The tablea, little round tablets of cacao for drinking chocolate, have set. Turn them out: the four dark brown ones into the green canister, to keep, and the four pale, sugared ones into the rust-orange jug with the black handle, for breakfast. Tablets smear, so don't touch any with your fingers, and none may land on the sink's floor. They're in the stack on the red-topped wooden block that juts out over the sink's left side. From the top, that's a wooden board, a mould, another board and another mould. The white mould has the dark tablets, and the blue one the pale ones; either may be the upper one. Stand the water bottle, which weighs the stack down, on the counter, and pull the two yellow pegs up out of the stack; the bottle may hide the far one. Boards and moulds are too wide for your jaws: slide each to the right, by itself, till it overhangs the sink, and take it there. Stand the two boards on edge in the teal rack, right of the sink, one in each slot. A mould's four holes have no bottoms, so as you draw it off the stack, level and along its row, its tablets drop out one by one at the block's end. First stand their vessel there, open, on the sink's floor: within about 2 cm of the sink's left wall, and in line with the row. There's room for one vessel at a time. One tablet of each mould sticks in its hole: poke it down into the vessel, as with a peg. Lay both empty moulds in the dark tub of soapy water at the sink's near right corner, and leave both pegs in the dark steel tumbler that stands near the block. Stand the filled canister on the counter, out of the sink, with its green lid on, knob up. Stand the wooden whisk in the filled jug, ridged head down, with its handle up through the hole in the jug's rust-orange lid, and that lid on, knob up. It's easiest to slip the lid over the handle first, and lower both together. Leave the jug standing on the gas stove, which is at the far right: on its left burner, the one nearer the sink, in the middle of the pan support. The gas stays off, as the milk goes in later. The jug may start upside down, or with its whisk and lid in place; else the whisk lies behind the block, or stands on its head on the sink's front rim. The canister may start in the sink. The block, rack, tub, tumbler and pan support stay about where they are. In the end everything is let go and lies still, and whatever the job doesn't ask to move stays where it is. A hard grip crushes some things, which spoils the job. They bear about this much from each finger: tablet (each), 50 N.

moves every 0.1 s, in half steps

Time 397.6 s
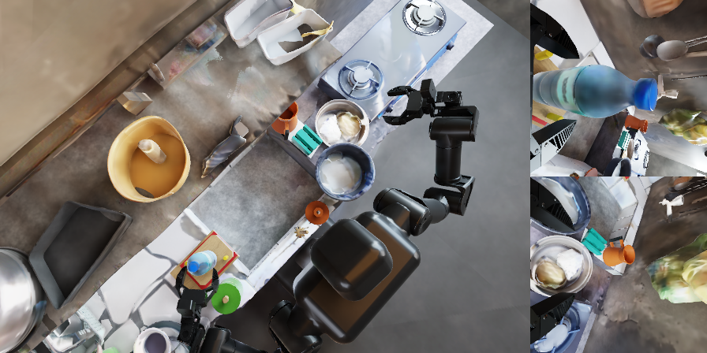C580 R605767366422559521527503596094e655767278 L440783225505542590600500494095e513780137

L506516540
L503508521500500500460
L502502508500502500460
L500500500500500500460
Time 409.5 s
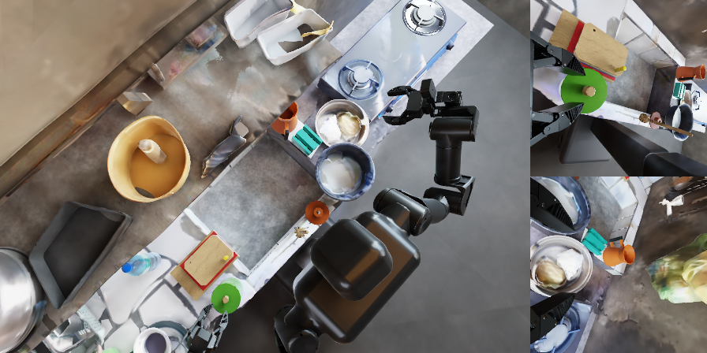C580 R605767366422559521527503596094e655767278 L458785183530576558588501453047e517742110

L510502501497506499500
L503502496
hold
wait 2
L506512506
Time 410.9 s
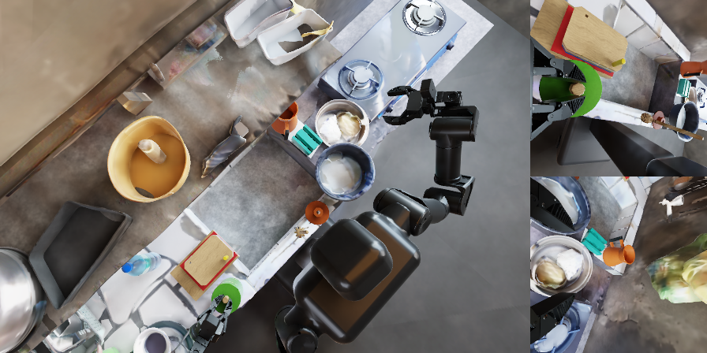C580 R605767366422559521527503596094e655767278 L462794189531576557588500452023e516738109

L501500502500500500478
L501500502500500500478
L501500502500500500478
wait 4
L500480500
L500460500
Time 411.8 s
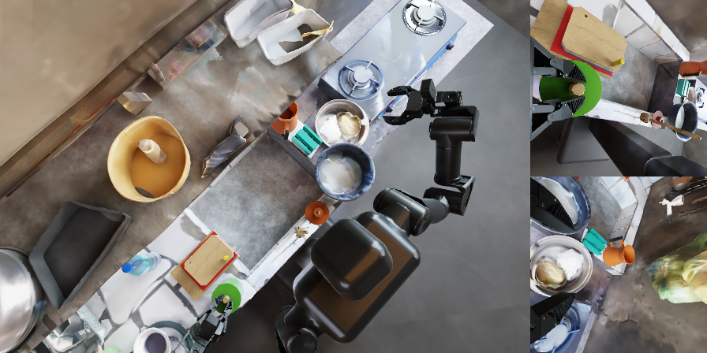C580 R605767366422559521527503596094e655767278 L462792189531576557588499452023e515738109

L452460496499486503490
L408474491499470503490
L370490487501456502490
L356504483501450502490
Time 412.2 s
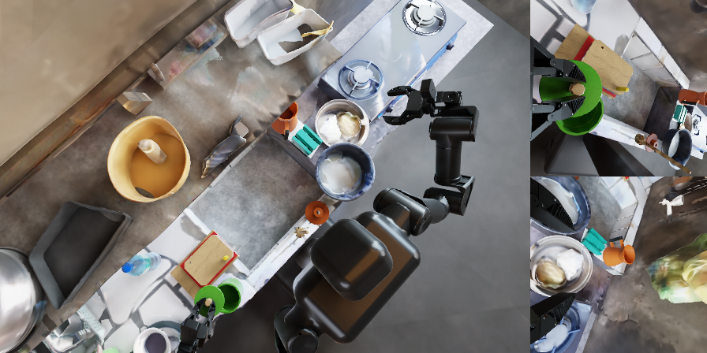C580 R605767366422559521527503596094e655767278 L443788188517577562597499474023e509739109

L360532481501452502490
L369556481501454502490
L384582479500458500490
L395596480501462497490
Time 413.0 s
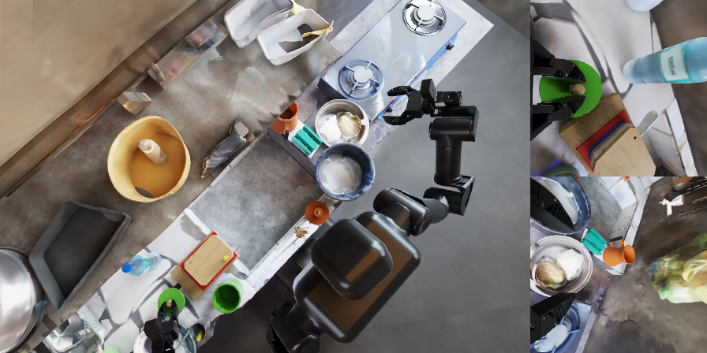C580 R605767366422559521527503596094e655767278 L402820180483577562596500526023e492749118

L483558498
L494548501
L496524500500500500523
L496506500500500500523
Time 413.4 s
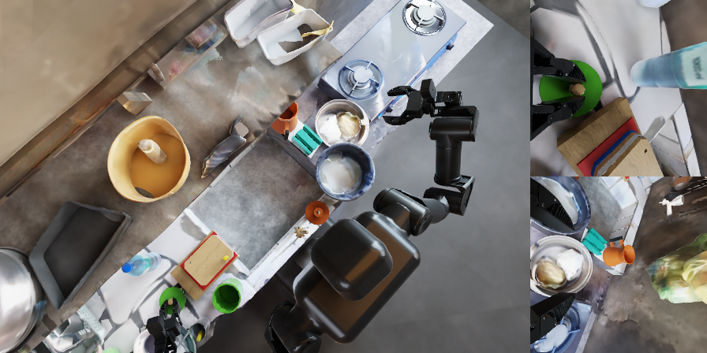C580 R605767366422559521527503596094e655767278 L401828180482576562596500528031e490752120

L496500500500500500520
L497500499500500500508
hold
hold
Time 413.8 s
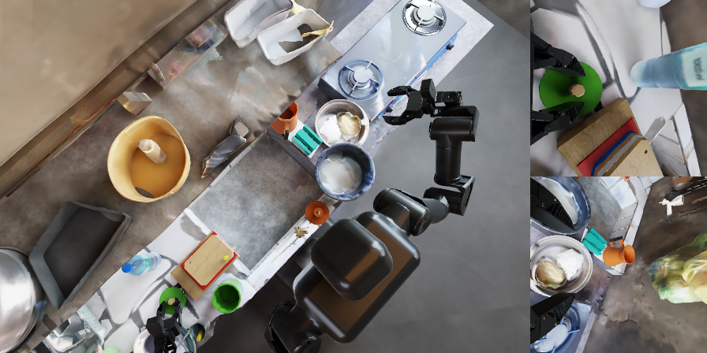C580 R605767366422559521527503596094e655767278 L401828180482576562596500528044e490752120

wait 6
L503486489
L507470476
L527438474498514501500
L545414478496528502500
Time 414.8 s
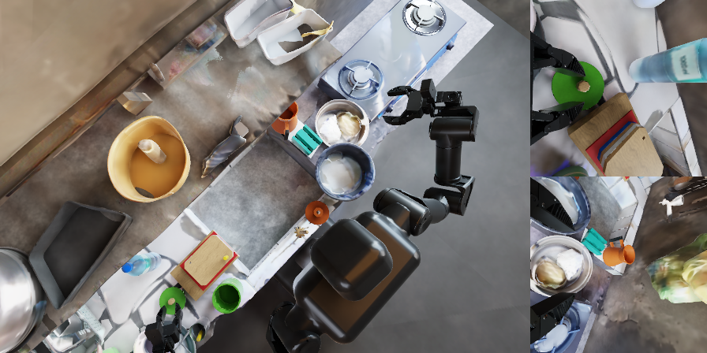C580 R605767366422559521527503596094e655767278 L405819177487577563598499521044e492748117

L558394498495546503495
L571390513494560501495
L585396522494564501494
L595408519495560503500
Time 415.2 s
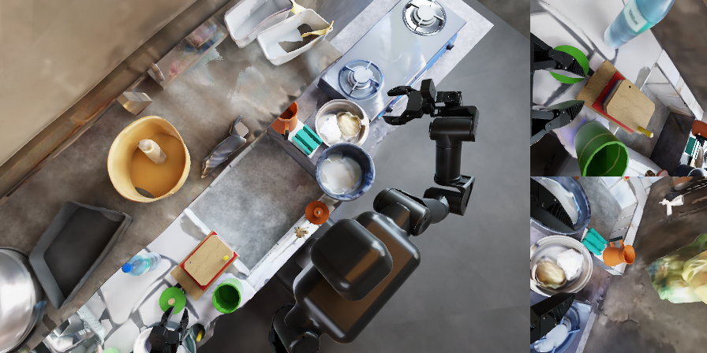C580 R605767366422559521527503596094e655767278 L421798179513579560598500479039e495741113

L615442510495550503500
L628470505496540502500
L639494499496534502500
L640502498496530502500
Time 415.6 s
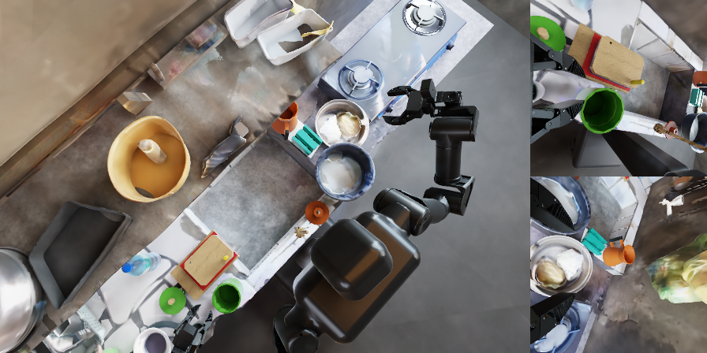C580 R605767366422559521527503596094e655767278 L447792180528581552588501452038e506739110

L633506498497526499500
L624506498498526501500
L592506497498518501500e554466491
L565504498499512498500e534460491
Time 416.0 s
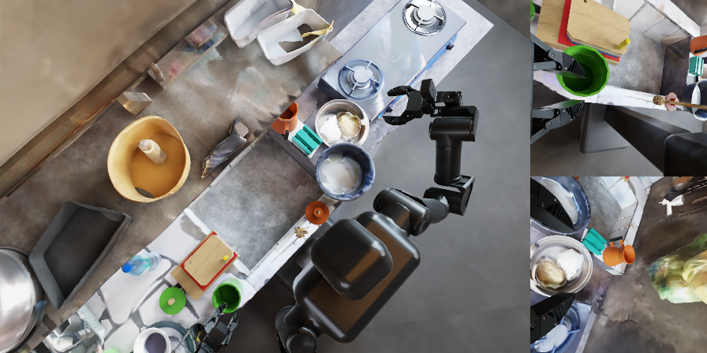C580 R605767366422559521527503596094e655767278 L468794180535582546579500439038e519736108

L533502498499506498500
L512500500
hold
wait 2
L502512504
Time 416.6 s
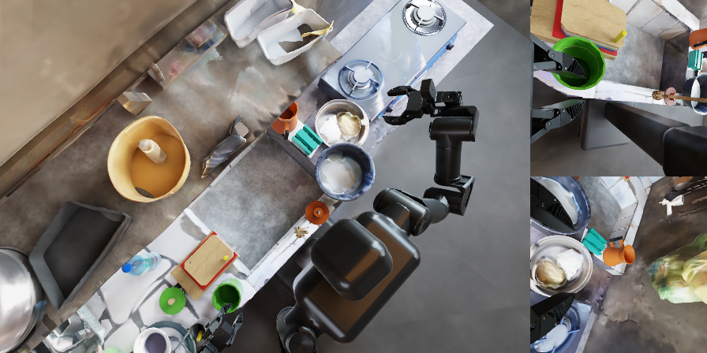C580 R605767366422559521527503596094e655767278 L471794180536582545578500437038e521733107

L505524504
L509540509
L508550511
L510544510e488502500
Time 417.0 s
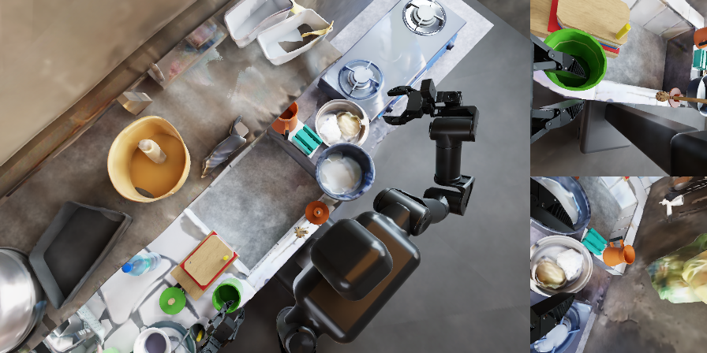C580 R605767366422559521527503596094e655767278 L472802181536582545578500438038e520734108

L508534507
L505520502499500498462
L503508501500500500462
L500502500500500500472
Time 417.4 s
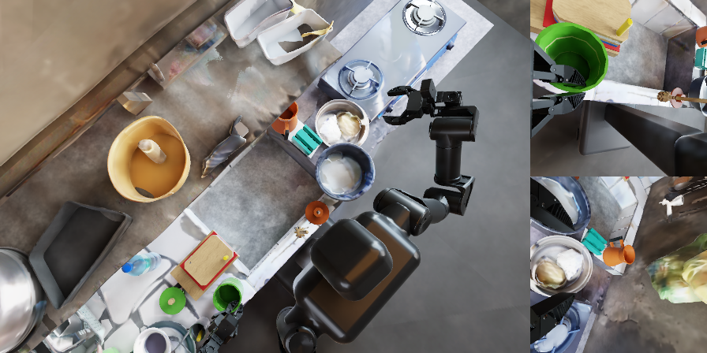C580 R605767366422559521527503596094e655767278 L473805182536582545578500437010e519734108

L500502500500500500491
L500502500500500500491
L500502500500500500491
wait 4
R483502493503496501500 L502480499
R465504487504492500500 L505460497
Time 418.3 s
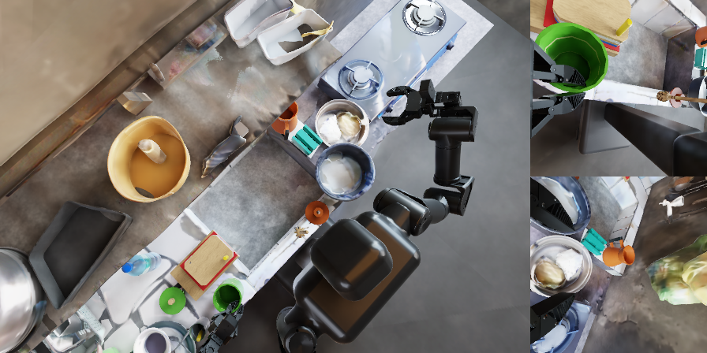C580 R603767365421558520526502597094e655767277 L473803182536582545578500438010e519734108

R428510473507486501500e502500487 L534460529498522501491
R403512464510480501500e500502488 L563472561498542501491
R385520453512476500500 L583480585502554499491
R376518452514474501500 L588490586502556499491
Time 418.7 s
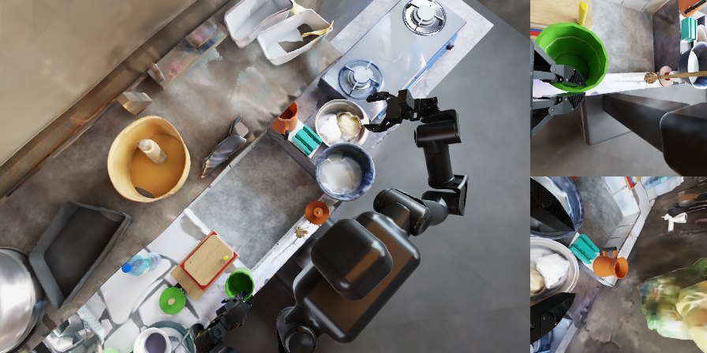C580 R583770359419557514513494599094e653769276 L485798194547582533558499418010e508732109

R369516449514472501500 L577496595500548500491
R370516450514474501500 L565496601500538500491
R371518448515472503500 L536498603503518501491
R372516445519468501500 L515502606503500501491
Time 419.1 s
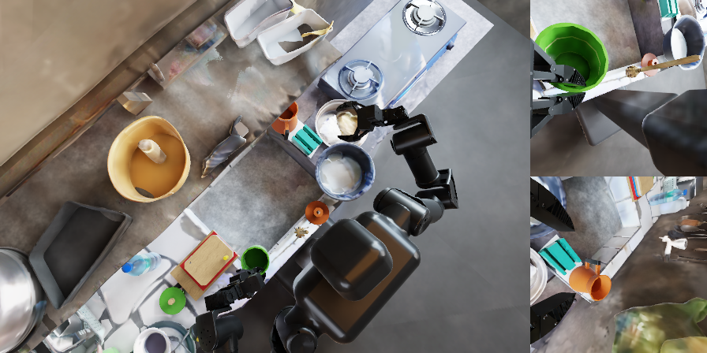C580 R558774349416555505495483598094e649772279 L495798215552582524542500409010e482731117

R374518441524464503500 L500508605500488500491
R374518437527460503500 L499510606500486500491
R380522431530456504500 L496524593498470501491
R382520430535454506500 L492538582499456503491
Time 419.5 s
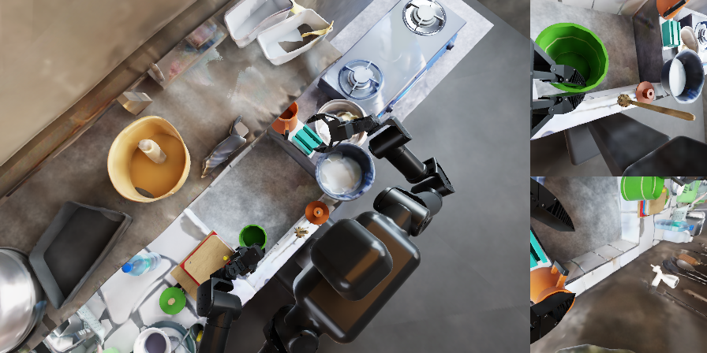C580 R532777337415552493468461587094e646772288 L494802236546581535560501420010e461725134

R387524427539452508500 L499546564498452501491
R391524423542448509500 L504548553497450499491
R402524429540450506500 L502552549497450499491
R408520436537456505500 L500552550498450501491
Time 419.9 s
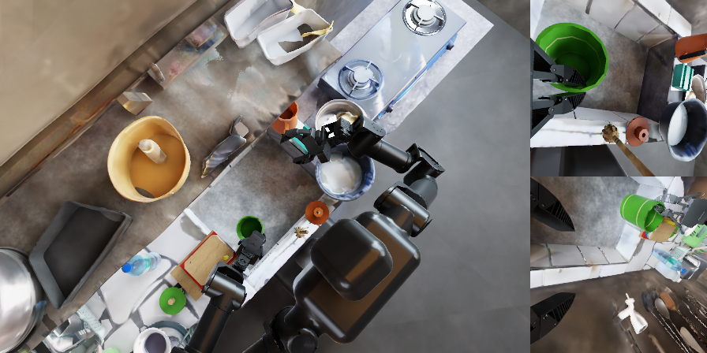C580 R511781323417552479446437556094e639771300 L493812249529582550586500449010e451722148

R432514455528468505500 L497550549500448500491
R455510468518478504500 L500552546499448498491
R479504486508490502500 L494556540499444498491
R494500497 L491558534499444498491
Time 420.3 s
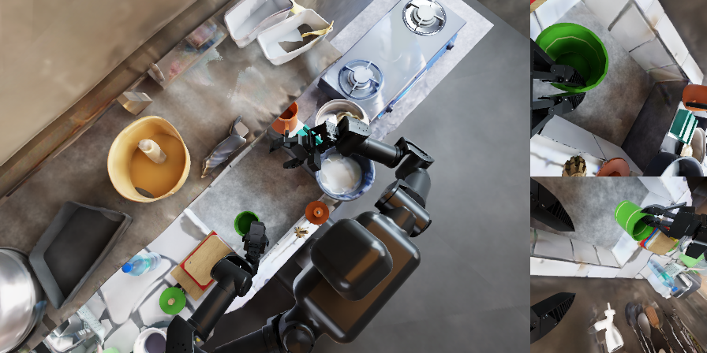C580 R503783317419553474441430541094e632771306 L491822258506582557599501487010e446728163

L488562525499442498491
L486564521501440497491
L486566517500440496491
L486566517498440496491
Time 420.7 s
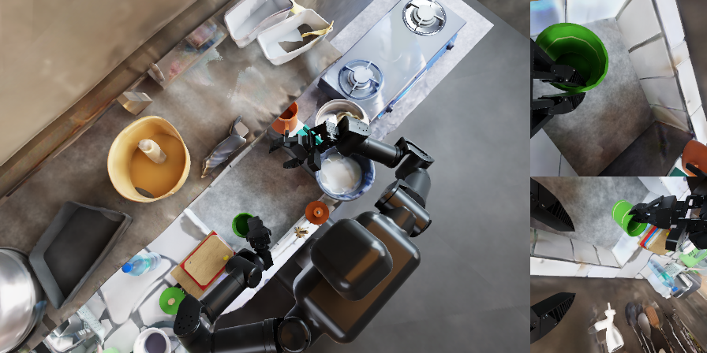C580 R503783317419553474441430541094e632771306 L486835263481582554595501532010e447742174

L482564517499440498491
L481564515502442499491
L461558483500456500491
L445548455499472498491
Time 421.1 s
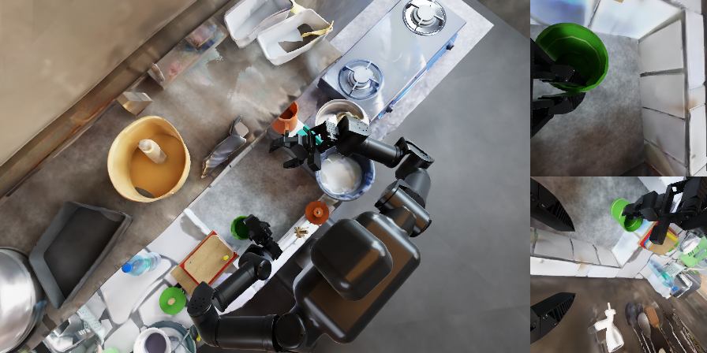C580 R503783317419553474441430541094e632771306 L479847262464582545578500563010e452755179

L430532438500486500491
L432522435
L456524453
L477526479
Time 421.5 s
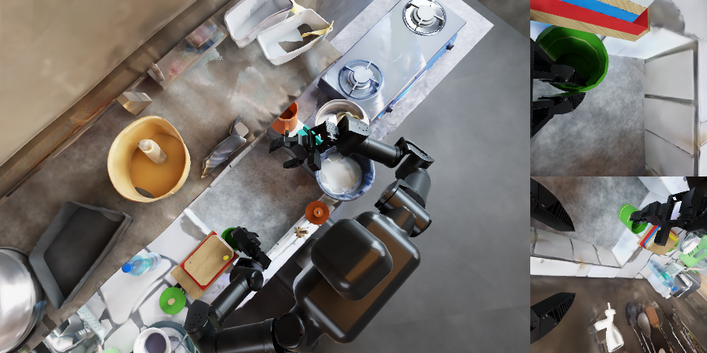C580 R503783317419553474441430541094e632771306 L468853251462582543575500566010e452752169

L495514498502500499527
L500504500500500500527
L502498504500500500523
L502498504500500500509
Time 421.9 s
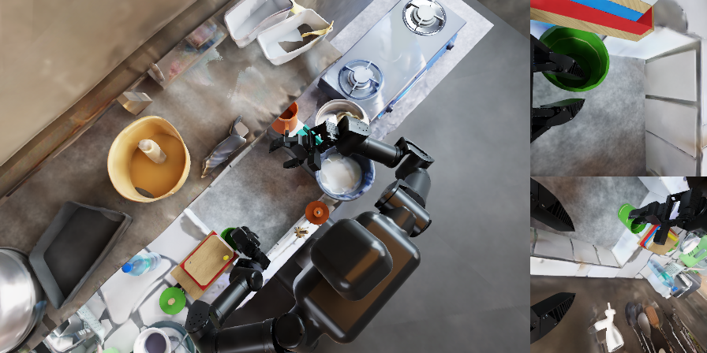C580 R503783317419553474441430541094e632771306 L468854251462582543575500566034e452753169

hold
hold
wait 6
L503482496
L504466495
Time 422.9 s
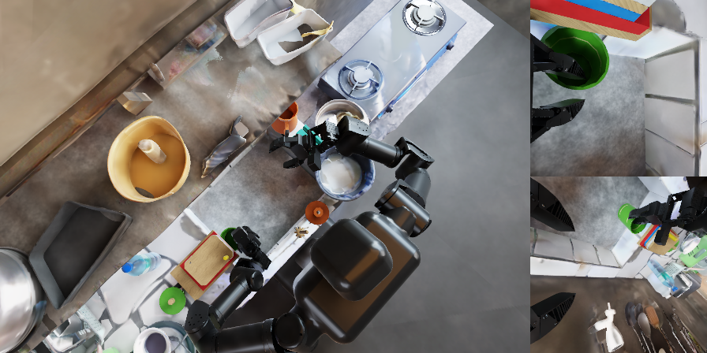C580 R503783317419553474441430541094e632771306 L469852251462582543575500566035e452751168

L511430492
L518400490
L527378492502504499500
L530370493504508498500
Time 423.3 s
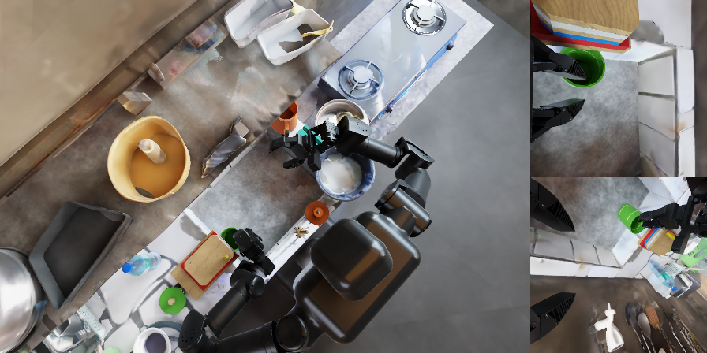C580 R503783317419553474441430541094e632771306 L473832248463582543576501565035e451742159

L519378485504530500500
L506388478505552502500
L489408472504560503500
L484422475504564503500
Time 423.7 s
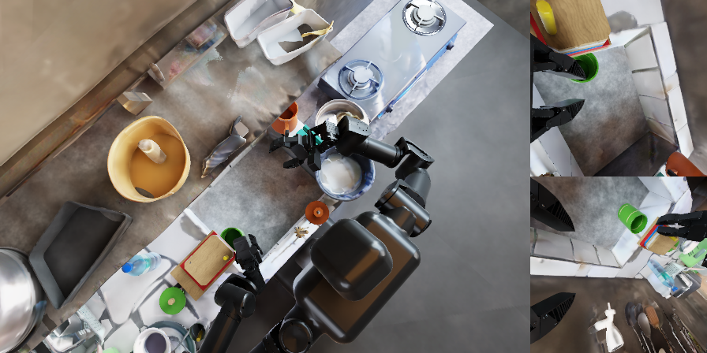C580 R503783317419553474441430541094e632771306 L477812243485582555595498530035e458728138

L475426475505564504500
L472428474507562505500
L453440453507556505500
L440452428506554503500
